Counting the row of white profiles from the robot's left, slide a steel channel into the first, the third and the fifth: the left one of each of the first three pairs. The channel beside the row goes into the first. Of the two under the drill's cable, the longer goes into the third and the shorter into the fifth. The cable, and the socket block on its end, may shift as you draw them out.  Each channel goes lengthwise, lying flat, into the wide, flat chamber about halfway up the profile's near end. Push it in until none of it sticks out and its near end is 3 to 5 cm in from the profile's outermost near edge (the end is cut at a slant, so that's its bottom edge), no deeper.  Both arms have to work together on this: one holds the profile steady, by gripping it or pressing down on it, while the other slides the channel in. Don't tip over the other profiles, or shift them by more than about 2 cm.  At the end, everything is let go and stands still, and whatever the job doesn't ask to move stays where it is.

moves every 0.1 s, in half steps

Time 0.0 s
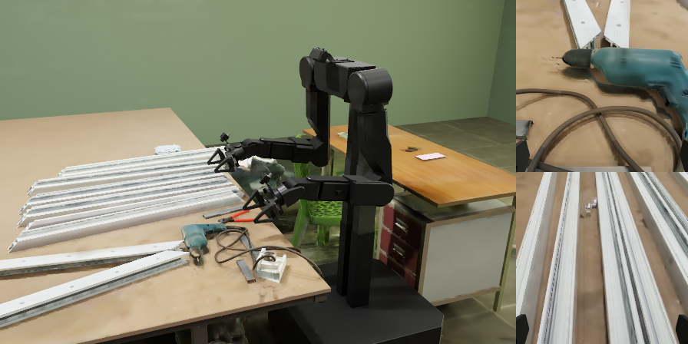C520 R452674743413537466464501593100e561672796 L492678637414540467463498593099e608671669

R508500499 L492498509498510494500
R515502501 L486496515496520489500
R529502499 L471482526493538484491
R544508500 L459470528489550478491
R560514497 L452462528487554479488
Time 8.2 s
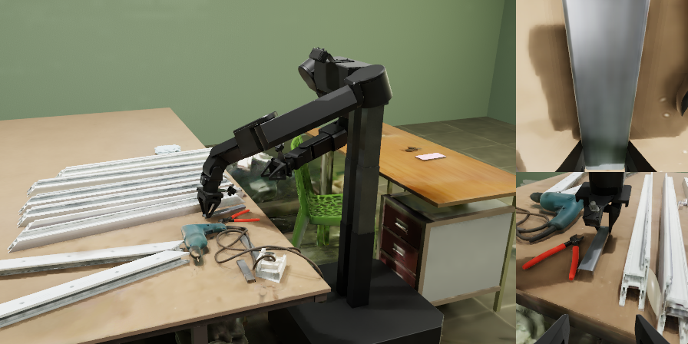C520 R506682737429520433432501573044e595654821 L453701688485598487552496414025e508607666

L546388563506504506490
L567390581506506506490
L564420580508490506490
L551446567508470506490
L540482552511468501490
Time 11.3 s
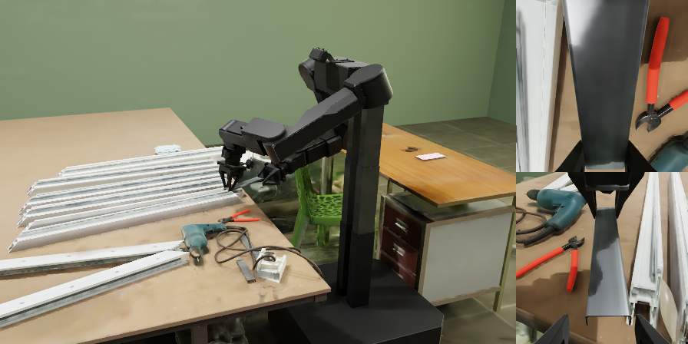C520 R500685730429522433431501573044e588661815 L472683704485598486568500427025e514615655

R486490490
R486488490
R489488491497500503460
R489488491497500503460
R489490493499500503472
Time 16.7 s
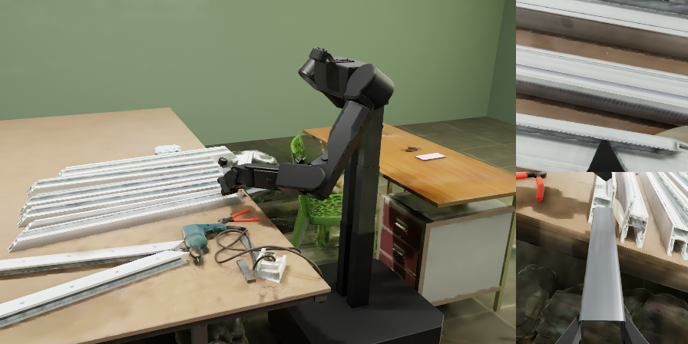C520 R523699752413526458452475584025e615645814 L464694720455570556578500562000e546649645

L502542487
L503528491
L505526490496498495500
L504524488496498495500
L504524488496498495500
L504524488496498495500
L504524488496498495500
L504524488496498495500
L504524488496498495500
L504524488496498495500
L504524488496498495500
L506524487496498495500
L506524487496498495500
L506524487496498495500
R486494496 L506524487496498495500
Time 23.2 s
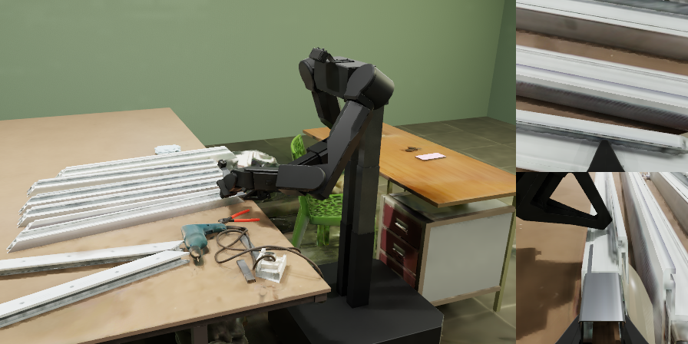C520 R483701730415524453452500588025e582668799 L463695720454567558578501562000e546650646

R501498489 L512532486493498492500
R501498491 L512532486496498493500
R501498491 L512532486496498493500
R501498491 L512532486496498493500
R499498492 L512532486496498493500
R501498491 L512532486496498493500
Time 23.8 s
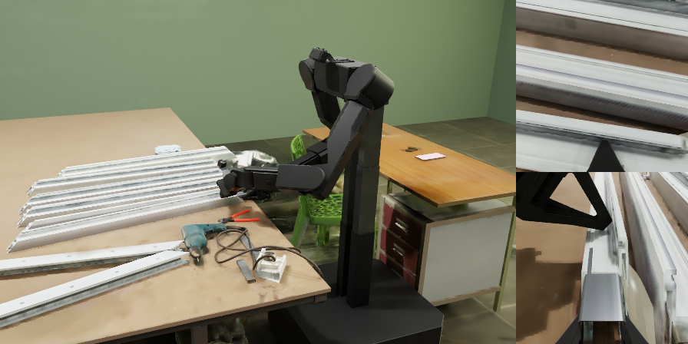C520 R483701730415524453452500588025e581668799 L463695720454567558578501562000e546649646

R502498493 L512532486496498493500
R503498495 L512532486496498493500
R503500495 L512532486496498493500
R503500495 L512532486496498493500
R503500495 L512532486496498493500
R503498495 L512532486496498493500
R501498496 L512532486496498493500
R501500496 L512532486496498493500
R503500495 L512532486496498493500
R501498496 L512532486496498493500
R501498496 L512532486496498493500
R501500496 L512532486496498493500
R500500500498500501514 L512532486496498493500
R499500503498500501511 L512532486496498493500
R515494514498500501510 L512532486496498493500
R526488536499502503500 L512532486496498493500
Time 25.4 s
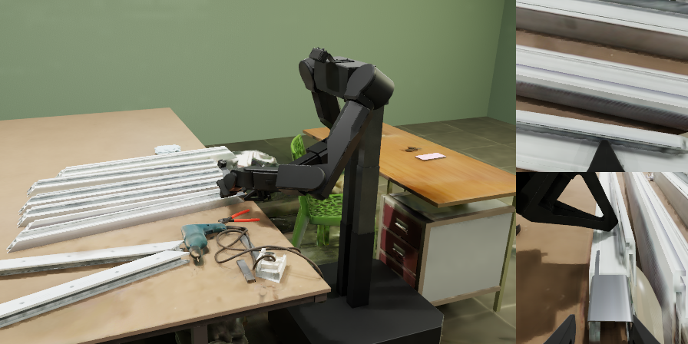C520 R483701729415523452451501587036e581668799 L463695720454567558578501562000e546649646

R525482532 L512532486496498493500
R520488529502504499500 L512532486496498493500
R507498523502504499465 L512532486496498493500
R507504523502504499465 L512532486496498493500
R511508515501502497476 L512532486496498493500
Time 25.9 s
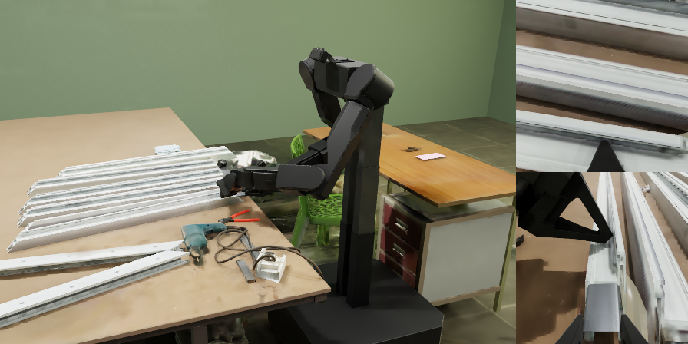C520 R485697731415520451451500587025e583667802 L463695720454567558578501562000e546649646

R511508515501504497476 L512532486496498493500
R511508515501504497476 L512532486496498493500
R511508515 L512532486496498493500
R509506514 L512532486496498493500
R504506511 L512532486496498493500
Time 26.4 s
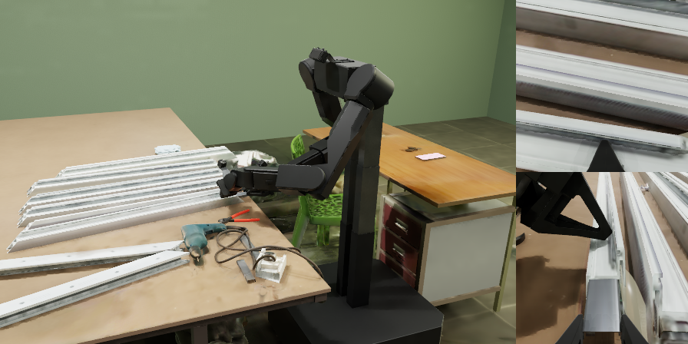C520 R486697732415520452451501587025e584667802 L463695720454567558578501562000e546649646

R501506508 L512532486496498493500
R498504507 L512532486496498493500
R500504506 L512532486496498493500
R500504506 L512532486496498493500
R500504506 L512532486496498493500
R499502504 L512532486496498493500
R497502505 L512532486496498493500
L512532486496498493500
L512532486496498493500
L512532486496498493500
L512532486496498493500
L512532486496498493500
R499500503500500500514 L512532486496498493500
R498500501500500500514 L512532486496498493500
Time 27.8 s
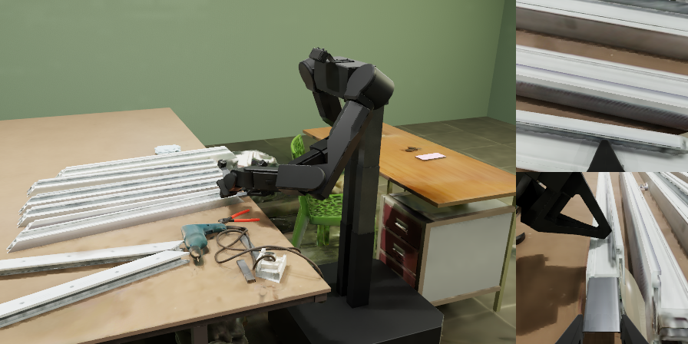C520 R486697732414520452451501587030e585666802 L463695720454567558578501562000e546649646

R498500501500500500513 L512532486496498493500
R501498496 L512532486496498493500
R501498496 L512532486496498493500
R501498496 L512532486496498493500
R501498496 L512532486496498493500
R516498503 L512532486496498493500
R531498511 L512532486496498493500
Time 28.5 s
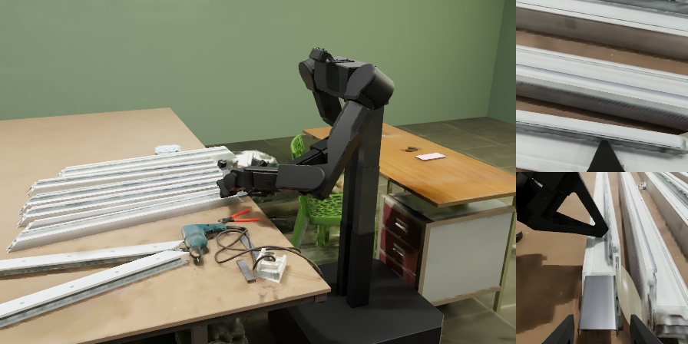C520 R487698733414520453452501588037e586666803 L463695720454567558578501562000e546649646

R534504514 L512532486496498493500
R525502511 L512532486496498493500
R506494504501498504463 L512532486496498493500
R501492502501498504463 L512532486496498493500
R503494501501500502478 L512532486496498493500
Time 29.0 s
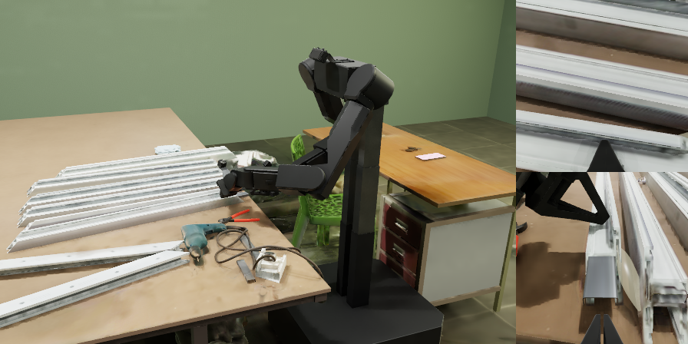C520 R491699735415521453452501588002e589664804 L463695720454567558578501562000e546649646

R502494499 L512532486496498493500
R504496499 L512532486496498493500
R501496497 L512532486496498493500
R501498497 L512532486496498493500
R496500495 L512532486496498493500
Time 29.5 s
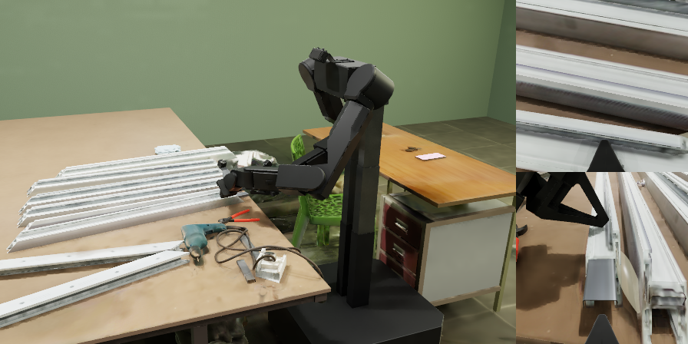C520 R491698735414520453452501588000e589664804 L463695720454567558578501562000e546649646

R489504493 L512532486496498493500
R484504490 L512532486496498493500
R479502488 L512532486496498493500
R482502491 L512532486496498493500
R482498491 L512532486496498493500
R487498492 L512532486496498493500
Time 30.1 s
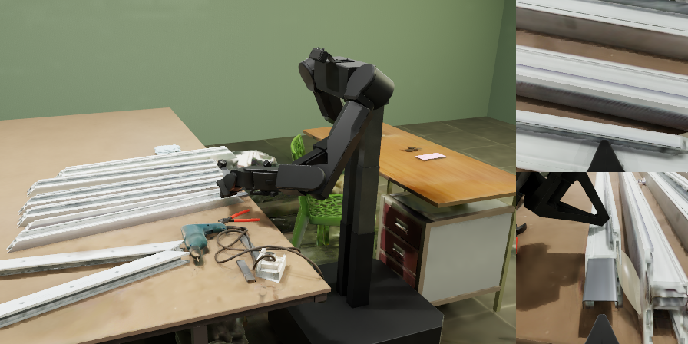C520 R491699735414521453452501588000e588665804 L463695720454567558578501562000e546649646

R487498492 L512532486496498493500
R487498494 L512532486496498493500
R487498494 L512532486496498493500
R489498493 L512532486496498493500
R494500496 L512532486496498493500
L512532486496498493500
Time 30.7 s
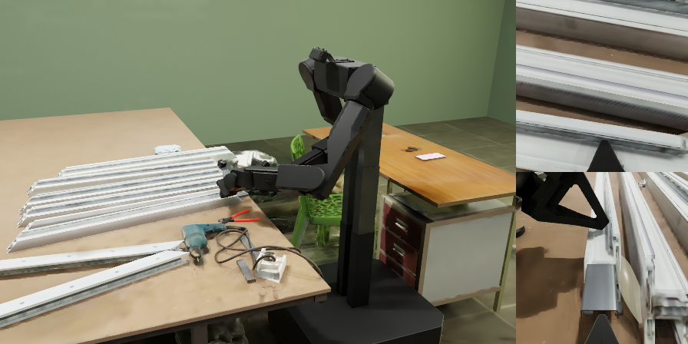C520 R489698734414520453452501588000e587665803 L463695720454567558578501562000e546649646

L512532486496498493500
L512532486496498493500
L512532486496498493500
L512532486496498493500
L512532486496498493500
L512532486496498493500
R497500499 L512532486496498493500
R494498496 L512532486496498493500
R489498491 L512532486496498493500
R486498488 L512532486496498493500
R483500487 L512532486496498493500
R479500488 L512532486496498493500
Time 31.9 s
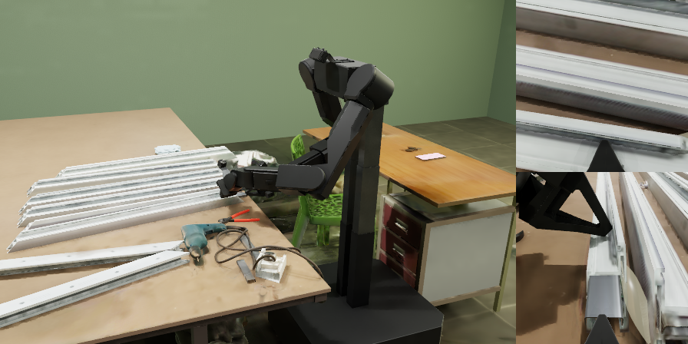C520 R486698731414520453452501588000e584667801 L463695720454567558578501562000e546649646

R477502488 L512532486496498493500
R477500488 L512532486496498493500
R480500490 L512532486496498493500
R482500491 L512532486496498493500
R485500492 L512532486496498493500
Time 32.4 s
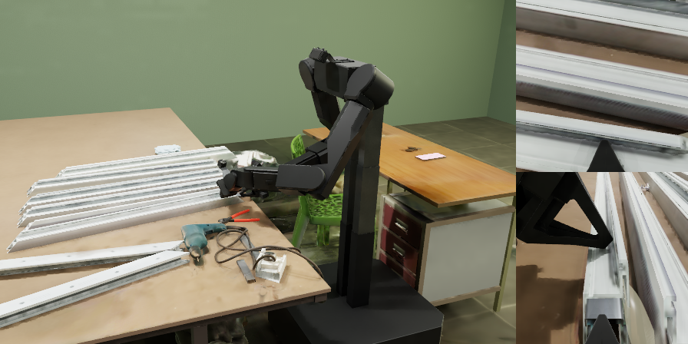C520 R481698728414520453452501588000e580669799 L463695720454567558578501562000e546649646

R485496492e478504503 L512532486496498493500
R485498492e478504503 L512532486496498493500
R484498490 L512532486496498493500
R483502499 L512532486496498493500
R485504499 L512532486496498493500
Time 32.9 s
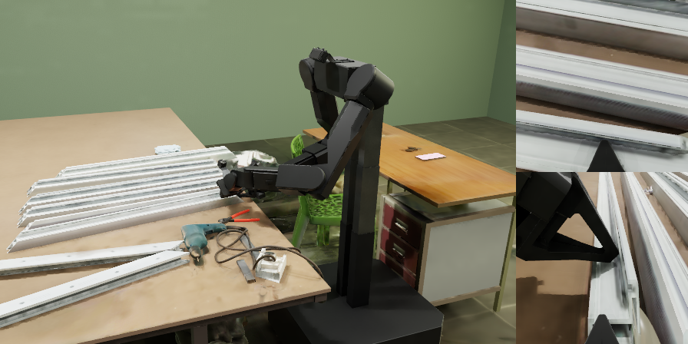C520 R477697725414520452451500587000e576670797 L463695720454567558578501562000e546649646

R487504500 L512532486496498493500
R489504499 L512532486496498493500
R490504501 L515532487496500493500
R490504503 L515532487496500493500
R493504504 L515532487496500493500
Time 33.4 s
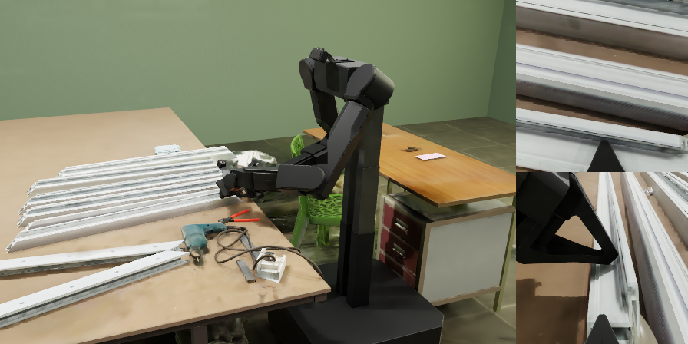C520 R476697725414520452451500587000e575670797 L462695720453567557578501563000e546649646

R492504502 L515532489496500493500
R492504502 L515532489496500493500
R492504502 L515532489496500493500
R493504504 L515532489496500493500
R493504504 L515532489496500493500
R493504504 L515532489496500493500
R492504502 L515532489496500493500
R492504502 L515532489496500493500
R495504504 L515532489496500493500
R493504504 L515532489494500494500
R506502511 L517504482494500494500
R518502517 L520478477496500493500
R538500526 L522450453496502493514
R551500534 L521430430492504496507
R552500536501492497514 L518422395487506498514
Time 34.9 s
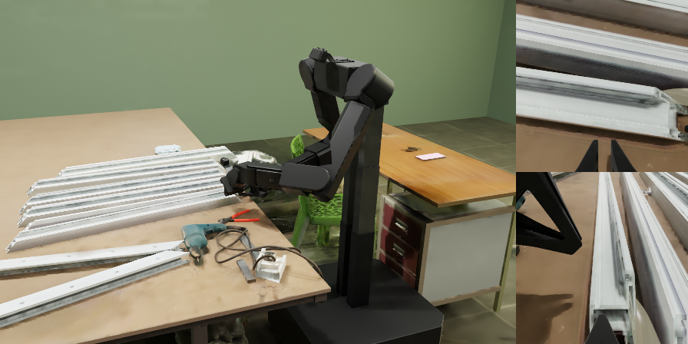C520 R481697727415520452451501587001e577669800 L470690712463575554580496560009e549647638

R539492529501486497506 L519418372482508497508
R510474518503474501507 L517418353480508496518
R498470507500464500500 L520420357479510494513
R485468507501462502510 L524432360477510495519e530434423
R473460500502462506508 L525438359477508495513e532434431
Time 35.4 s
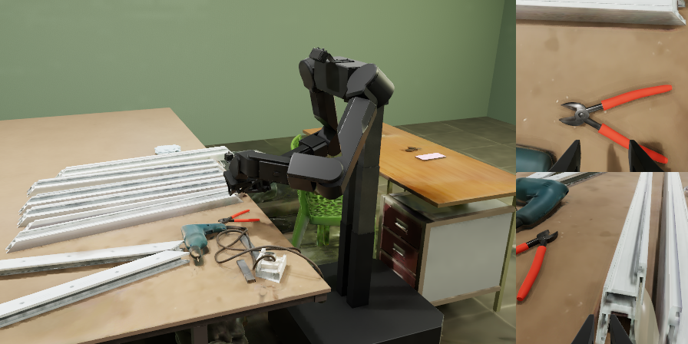C520 R485695729430523433431503573011e572665814 L478678683475587544585498552031e555634620

R470452493500462506510 L536458358478508490512
R473456496499462504507 L537470351472510492506
R477462499501462504510 L543490353470508491500
R475468500503462503507 L551510355468508487500
R475476500503464501510 L555522358468510485500
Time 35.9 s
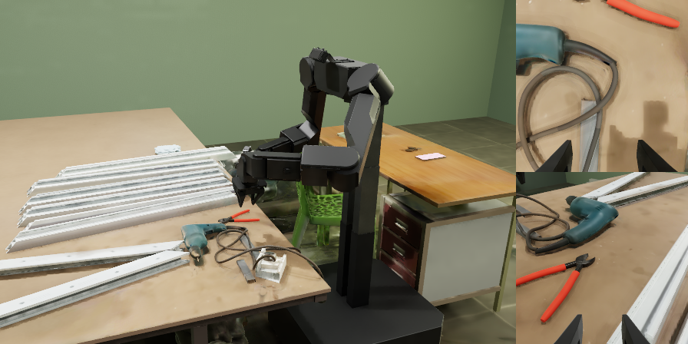C520 R479683725461519410408501540028e548659825 L491676647490597523592500540042e564620607

R473478502503464501507 L550526357468508487500
R476480504503468501509 L543524374473504488500
R474482504503472501506 L540524390475504489500e517466480
R482486504502478499506 L527530415486502496500e513480487
R483490506502482499500 L521534430
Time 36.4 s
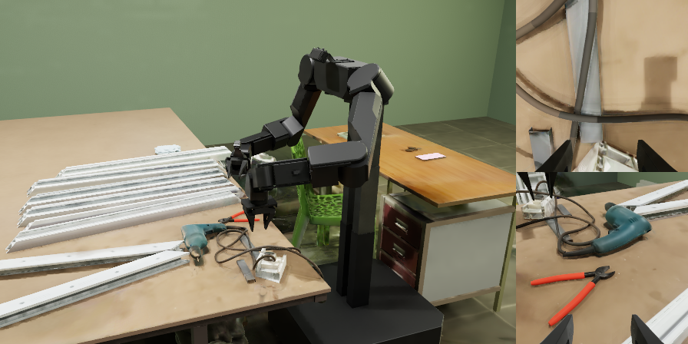C520 R476677723487520403401500513039e530653827 L500685623498600504595500533042e568614603

R490496508502488499500 L518536446
R488498508502494499500 L518536458501494497500
R496498508 L513522475
R498498507 L504504488
R498498507 L499496498
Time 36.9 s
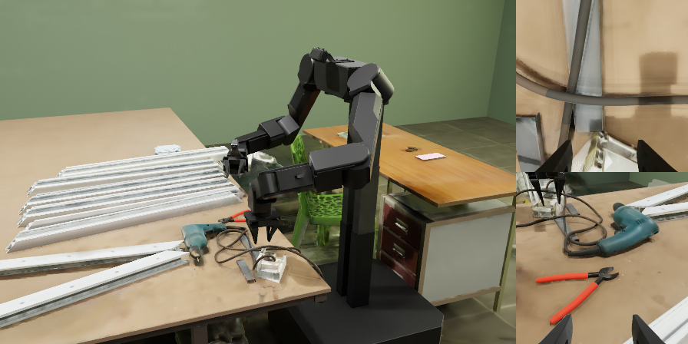C520 R474677723492520402400500509040e526652826 L503691616500600503594499535042e569616603

R498498507 L499496498
R498498507 L499496498
R498498507 L499496498
R499500504 L501496497
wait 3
L508514491
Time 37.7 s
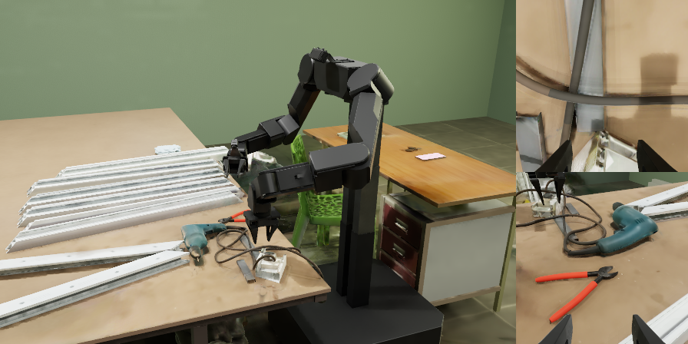C520 R474677724491521403400500509040e526651827 L503691616499600504594500535042e569616603

L514530485500498500500
L517540486
L512540492
L503536497
L497536505
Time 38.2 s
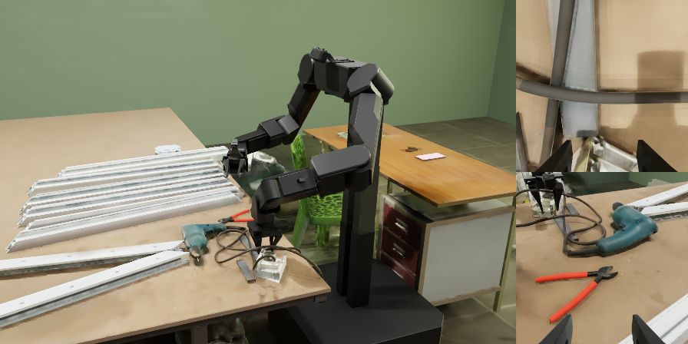C520 R474677724491520402400500509040e526651827 L505699612499600504593500536042e570618604

L497532511
L499528511
L499522504
L502522506
L510518511
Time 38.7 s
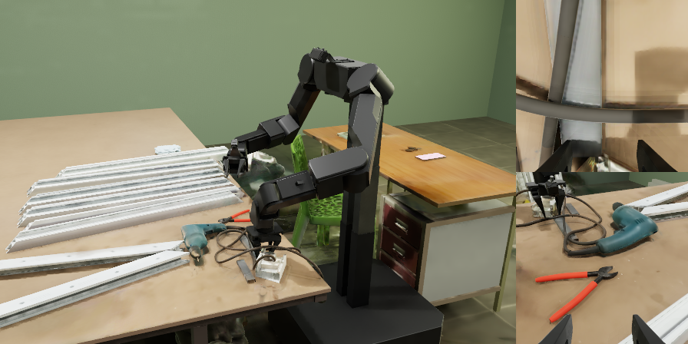C520 R474677724491520402400500509040e526651827 L504702613498600504593500536042e569620605

L520516517
L529516518
L537516522
L529506518
L518496511
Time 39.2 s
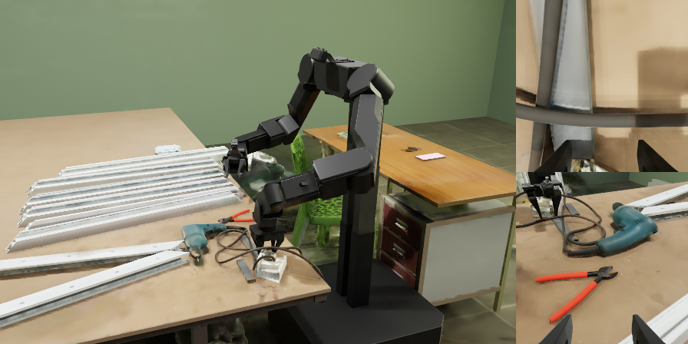C520 R474677724491520402400500509040e526651827 L507702615497600504593501537043e572620604

L508492504
L499486498
L482488489
L464494480
L463492478
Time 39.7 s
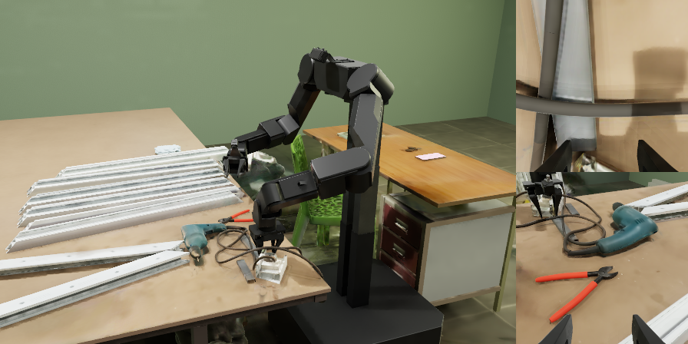C520 R474677724491520402400500509040e526651827 L507702613500600505593499536043e571620604

L474494498
L491498505
L491498505
L491498505
L491498505
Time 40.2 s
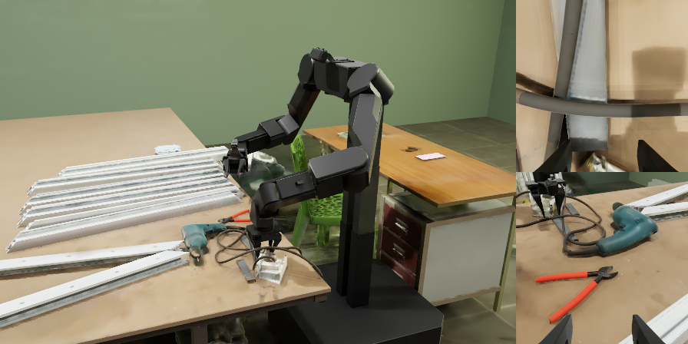C520 R474677724491520402400500509040e526651827 L505702613500600504593499536043e569620605

L490496503
L492496501
L496498499
hold
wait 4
L494508500500496500500
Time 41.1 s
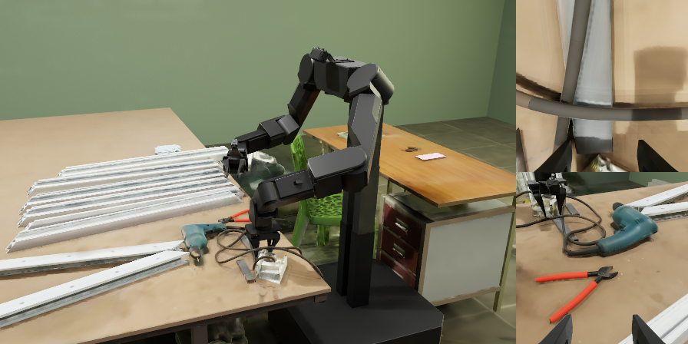C520 R474677724491520402400500509040e526651827 L504701613499600504593499536043e568620605

L490516501500494500500
L492518502
L499514503
L501512497
L501516497
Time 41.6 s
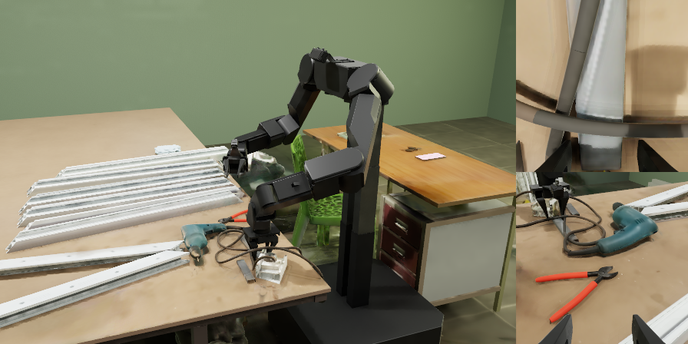C520 R474677724491520402400500509040e526651827 L502704614499600504592499538043e566621606

L500512500
L500506500
L501506502
L501506502
L501506502
L501506502
L501506502
L501506502
L501504502
L501506502
L501504502
L501504502
L501506502
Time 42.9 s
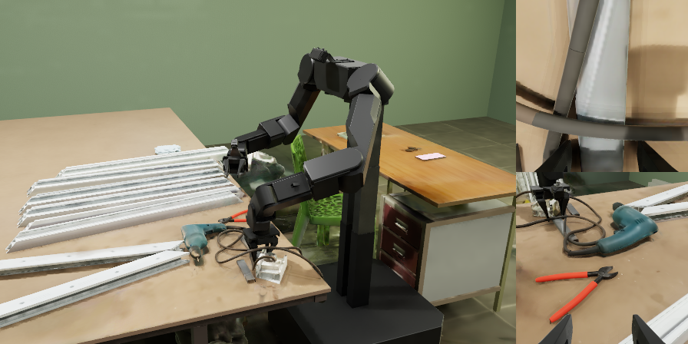C520 R474677724492520402400500509040e526651827 L502705613499600505592499538043e566621607

L501506502500500500460
L501506502498500501460
L507504502499500498472
L507504502501500497476
L504502501500500500476
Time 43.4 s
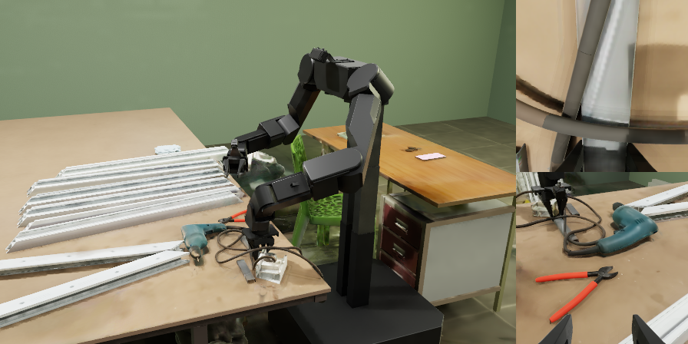C520 R474677724492520402400500509040e526651827 L501705613498600504592500539025e566621607

L504502501500500500476
L504502501
L506504500
L506504498
L506502498
L506502500
L504504501
L503504503
L504504501
L504504501
L503504501
L503504501
L503502501
L504502501
L507484502
L511466503497500499490
L513442496486502496490
L509422489477500495490
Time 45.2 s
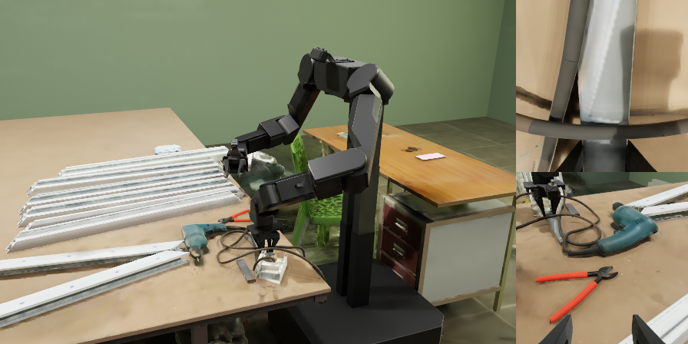C520 R474677724492520402400500509040e526651827 L507701615506600497592496539025e569620605

L510414484470490493490
L519412481463480491490
L530412469460478488490
L532410464461480485490e484386465
L524408444465494488490e467350464
